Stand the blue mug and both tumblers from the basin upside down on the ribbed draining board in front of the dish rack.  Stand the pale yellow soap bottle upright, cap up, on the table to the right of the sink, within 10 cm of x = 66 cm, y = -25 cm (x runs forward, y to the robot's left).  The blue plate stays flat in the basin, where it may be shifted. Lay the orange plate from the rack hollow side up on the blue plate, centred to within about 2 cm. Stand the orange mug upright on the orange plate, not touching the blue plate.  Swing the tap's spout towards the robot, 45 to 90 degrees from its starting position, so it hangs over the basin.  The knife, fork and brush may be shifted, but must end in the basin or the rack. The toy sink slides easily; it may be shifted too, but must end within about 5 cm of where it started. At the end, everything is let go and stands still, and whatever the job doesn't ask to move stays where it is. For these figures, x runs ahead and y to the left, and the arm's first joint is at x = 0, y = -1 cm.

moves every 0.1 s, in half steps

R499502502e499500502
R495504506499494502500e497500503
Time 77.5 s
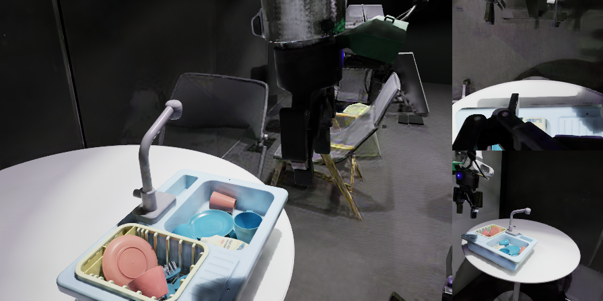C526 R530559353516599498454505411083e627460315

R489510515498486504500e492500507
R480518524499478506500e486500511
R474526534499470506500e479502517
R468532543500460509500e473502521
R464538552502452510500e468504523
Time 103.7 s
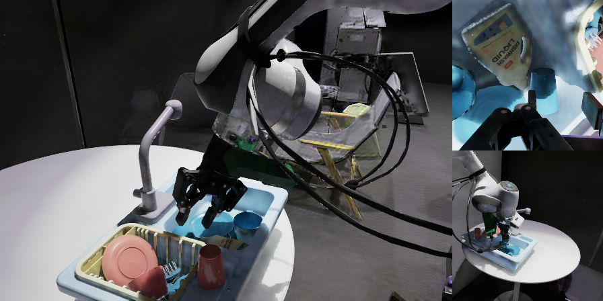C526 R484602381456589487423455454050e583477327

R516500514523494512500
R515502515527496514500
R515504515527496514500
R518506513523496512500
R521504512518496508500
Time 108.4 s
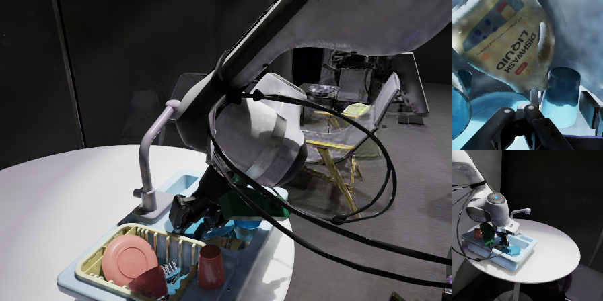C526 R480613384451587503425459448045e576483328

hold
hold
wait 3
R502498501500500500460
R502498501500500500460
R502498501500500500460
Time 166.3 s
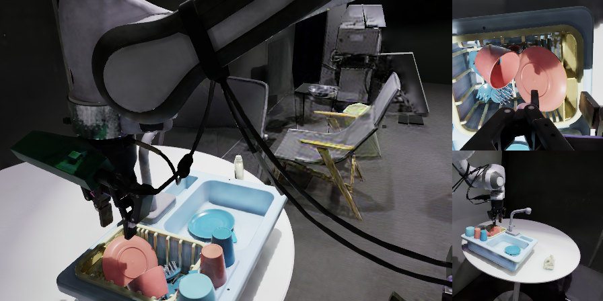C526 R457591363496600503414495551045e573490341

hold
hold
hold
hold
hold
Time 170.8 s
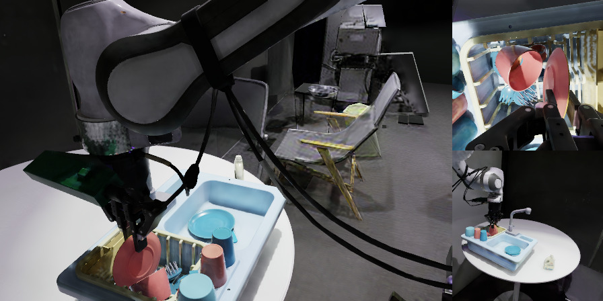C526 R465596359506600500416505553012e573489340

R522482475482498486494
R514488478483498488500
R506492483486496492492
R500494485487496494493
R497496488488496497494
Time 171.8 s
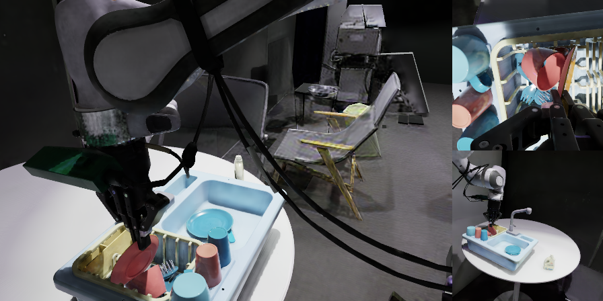C526 R468593357512599493416514552002e573490341

R496504498
hold
hold
hold
hold
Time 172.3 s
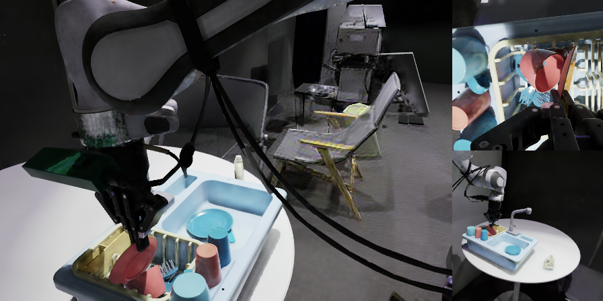C526 R467594357512599492416514552002e573491341

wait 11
R504490500502500501497
R504482500504498502497
R509468504507496510497
R516458507509494515497
R533446524513488525497
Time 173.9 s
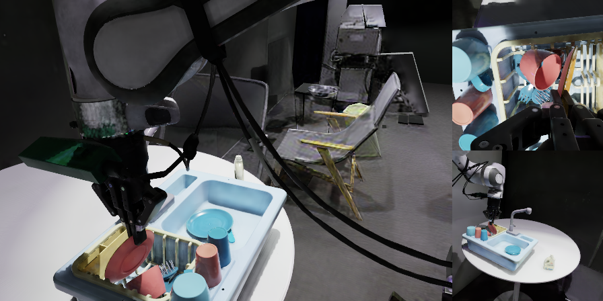C526 R467590356509599494415511551002e574488340

R553438539513484534497
R574442555514482541497
R591450561513482543497
R586468547510486535497
R591490547510486535497
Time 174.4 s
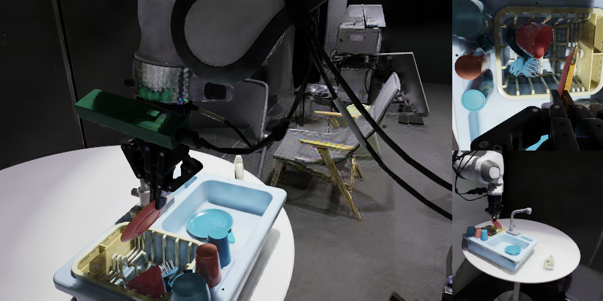C526 R474579365485599500411486542002e592472336

R588506548510484537497
R575514543509484533497
R576526550509484533497
R571534552510484535497
R565538551509486535497
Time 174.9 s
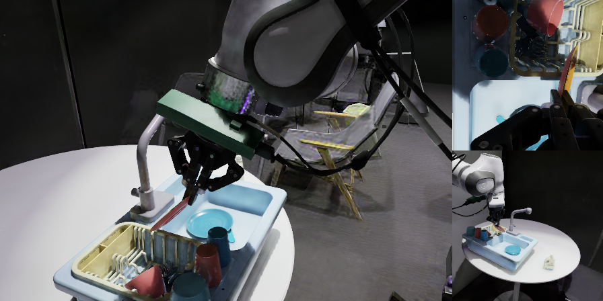C526 R486583373464593500412466534002e603466333

R563548559511486534497
R558550561512486532497
R543538550512490523497
R533538548511490520497
R520540548509490519497
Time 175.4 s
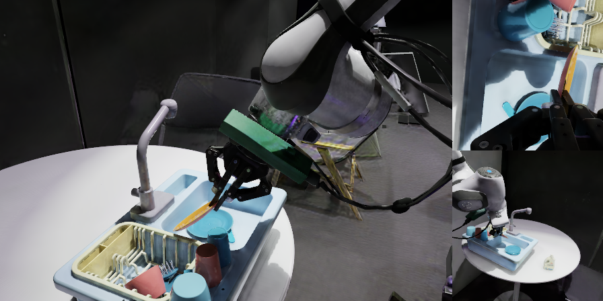C526 R495591380449586499417450526002e606467337

R515542550508490521497
R512544551507492519497
R506540551505494518497
R497532545504496515497
R490520537503498512497
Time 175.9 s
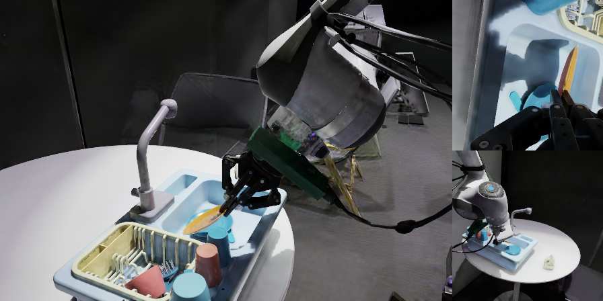C526 R499597385441581498421442521002e608471350

R489514534502498510497
R491512531502500510497
R492512532505500509497
R494516532504500511497
R496518533504500511497
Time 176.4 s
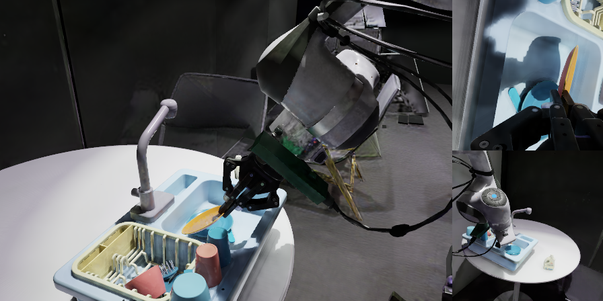C526 R498599387438578497423439518002e611474359

R497516531503500508497
R496512529501502507497e517536554
R493508525
R493502521
R495500520
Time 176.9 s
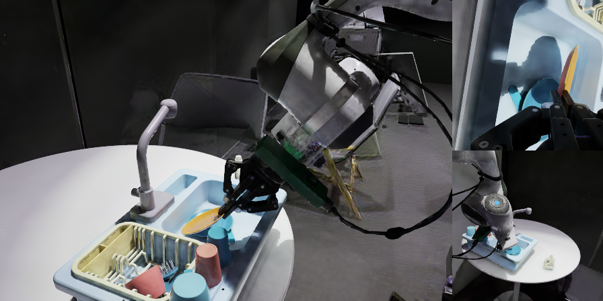C526 R498601389435576496425436518002e614479367

R498500519
R500502515
R501504512
R501502507
hold
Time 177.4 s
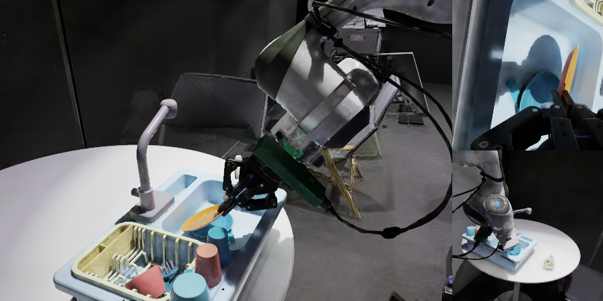C526 R498601391435576498425436518002e614480368

hold
hold
hold
hold
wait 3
R503502512508490493497
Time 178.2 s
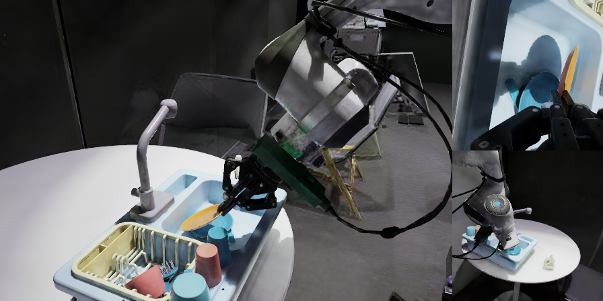C526 R498601391435576498425436518002e613480368

R505504524517480488497
R502502534523472484497
R498492534524470485497
R498486530520472485497
R501488527517476486497
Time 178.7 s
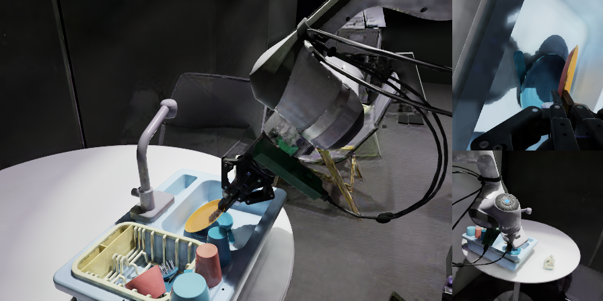C526 R498603398441580499420441497002e606477360

R504492526510484487497
R505496522506488492497
R503498512501492494515
R503498503498496495515
R502498496497498497514
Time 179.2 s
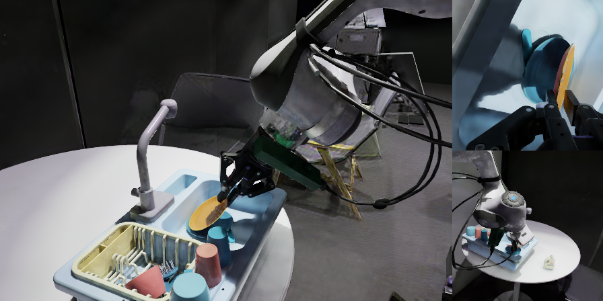C526 R498603402443582501418444489015e604476358

R501498492495498496506
R500496491
R500496491
R501496494
R501496494
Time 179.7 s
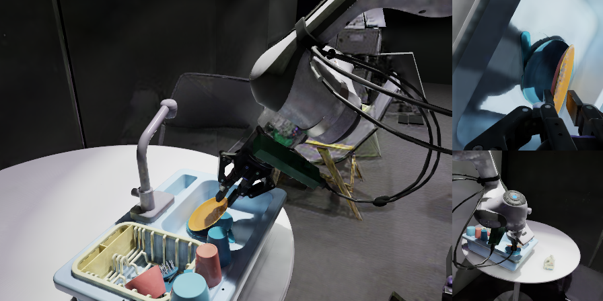C526 R498603402444583499417445489017e604476357

R502498496
hold
R504502500
R509518500496508494500
R513532499490516489500
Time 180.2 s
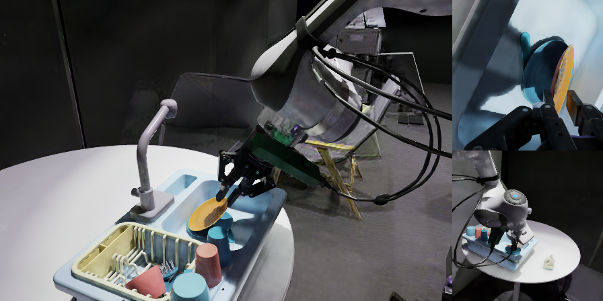C526 R499603402446584498416446492017e603475355

R517538497492514474500
R517536497498510462500
R512526497501506454500
R508516497502504451500
R507508499502502452500
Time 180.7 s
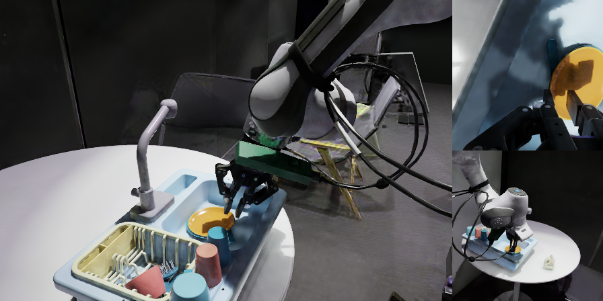C526 R503609401470595499405470497017e594475347

R512508503502502452500
R509500509502502466500
R505492509501500478500
R496480505500500491500
R493468501
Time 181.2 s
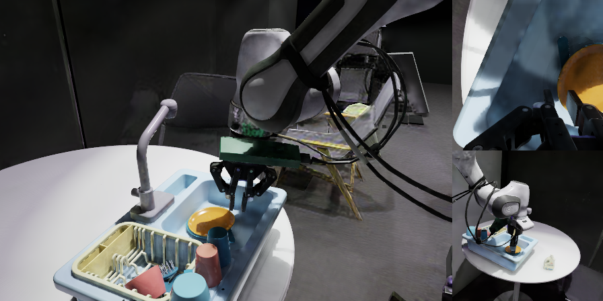C526 R506606402488599500401488499017e591475342

R473464477498488495500
R456464452500480491500
R452476446500478491500
R442482434500476491500
R437486430498476490500
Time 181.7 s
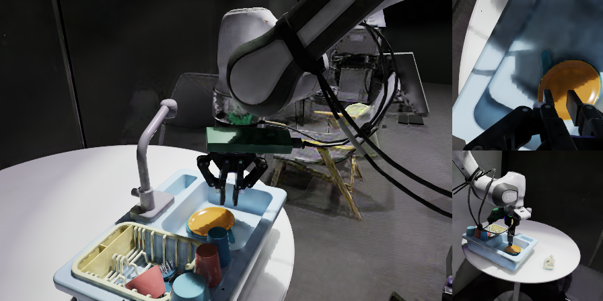C526 R500599395493600500401493489017e591474339

R437488435498476490500
R432488432498476490505
R428492430499474488505
R427498432499474488500
R422506430499474488500
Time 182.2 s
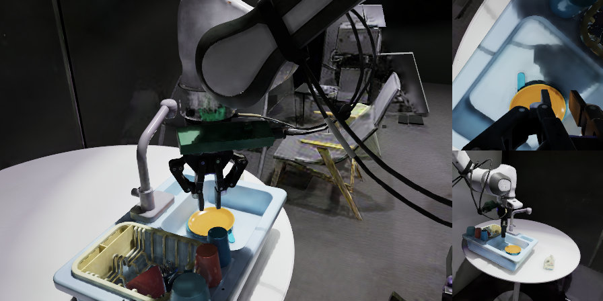C526 R491593382500600500403500475023e588475336

R418512428496474489500
R421516432496476489500
R418526433496474489505
R421532436496474489505
R426538440496476489500e429562497
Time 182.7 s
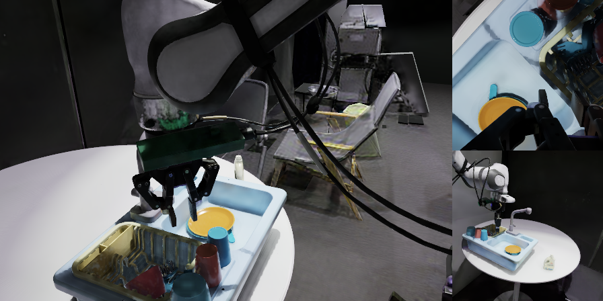C526 R481592369507600501408507463028e581480334

R439536455495480491500e439554499
R446538465496482494500
R453538472496482494500
R459538475496482494500
R462538476496482494500
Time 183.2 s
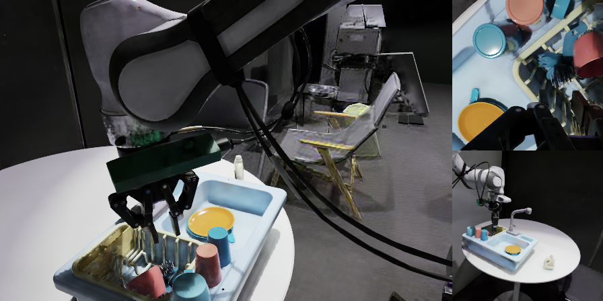C526 R475595363512599502410512457028e575485333

R464536477495482496500
R466534478494484495500
R468534479493484497500
R470532480493484497500
R470532480495484498500
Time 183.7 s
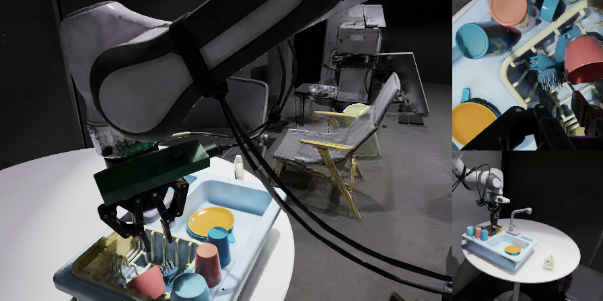C526 R473597361514599503412514454028e572488332

R473530481495486498500
R476528485494488499500
R480526487494488499500
R483524490494490499500
R483522488494490499500
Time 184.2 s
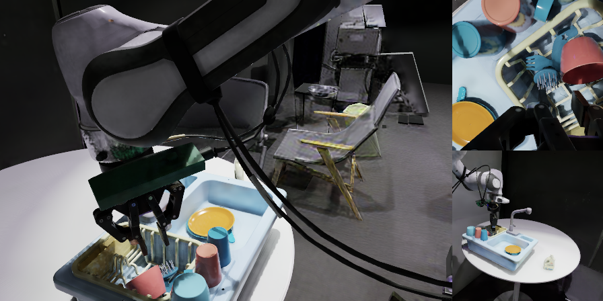C526 R471597360515599503413515452028e570490332

R483522488494490499500
R485522489494492499500
R489516491496494500500
R494508495
hold
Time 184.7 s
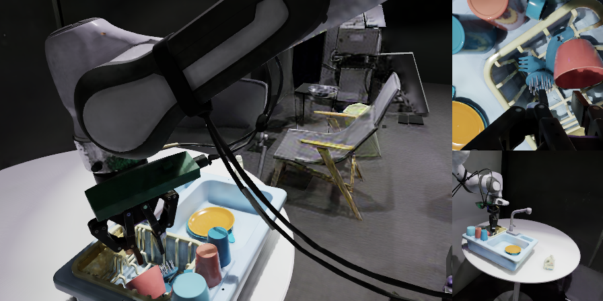C526 R469601359516599502416514448028e568493333

R500496500
R502494501
R504496500
R505498498
R504498495
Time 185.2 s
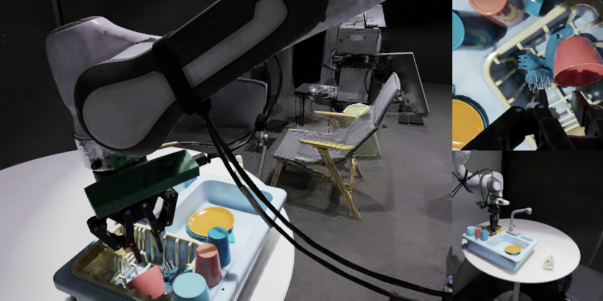C526 R469601360515599502416514448028e568493333

R504498495
R504498495
R503498497
R505498498
R504498500
R510504493
R516510490501498503500
R517514486
R514516484502496505500
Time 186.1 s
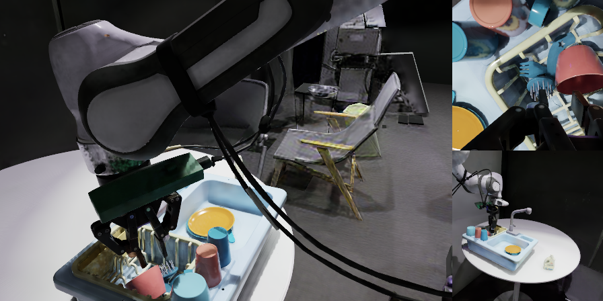C526 R471602358516599501416514448028e569492333

R507512490502496505500
R506512492504498506500
R505512494504498506500
R505514494504498506500
R503512493505498504500
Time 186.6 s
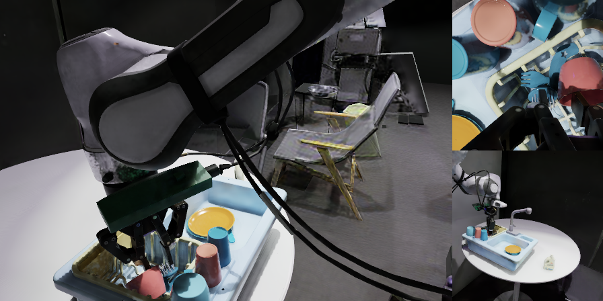C526 R473604356516599501417514447028e570490332

R500508496
R496506498505500504500
R493504501504500506500
R490504502504500506500
R490504502504500506500
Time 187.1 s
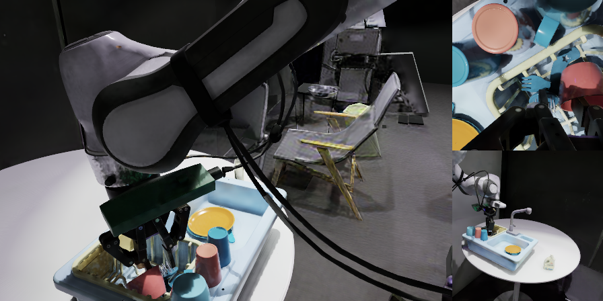C526 R474604355516599501417513446028e571489332

R490502502505500504500
R495502502
R497502503
hold
R500500504
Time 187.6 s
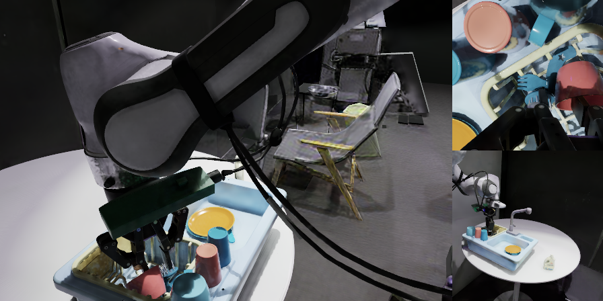C526 R473605355514599501417512446028e571489332

R500500504
R500500504
hold
hold
hold
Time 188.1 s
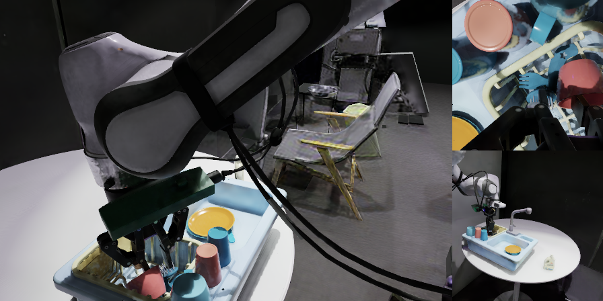C526 R473604355514599503416513447028e571489331

hold
hold
R500500500500500500471
R500500500500500500471
R500500500500500500475
R500500500500500500483
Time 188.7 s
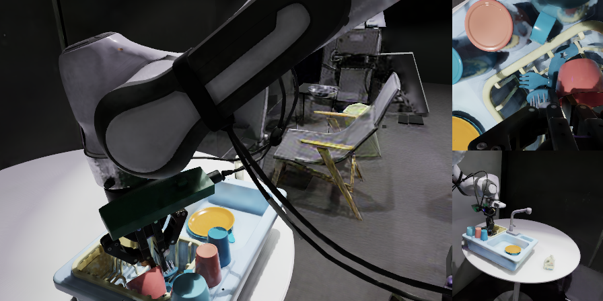C526 R473604355514599503416513447006e571489331

R500500500500500500492
R500500500500500500494
R500500500500500500494
R500500500500500500494
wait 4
R501494503501500503494
R504486506
R509472513507500510494
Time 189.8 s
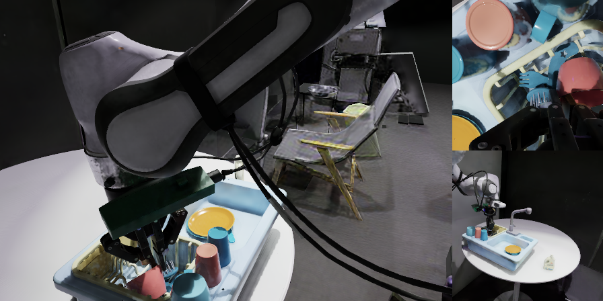C526 R473604356513599503416513447005e572488331

R513460519511502514494
R525440533519502522494
R536424542523502526494
R551412558528502530494
R565406569530504531494
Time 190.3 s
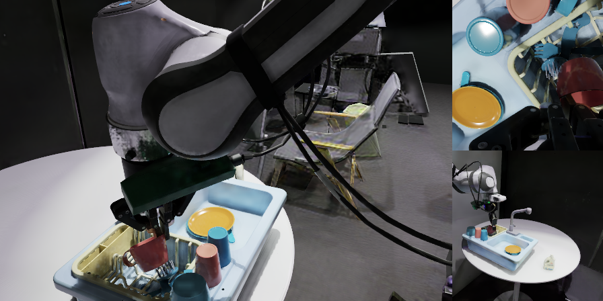C526 R474595363500599515414508449005e579480329

R572426574530504531494
R574452575528504530494
R566476563523502526494
R559504559521502522494
R552522561521502521494
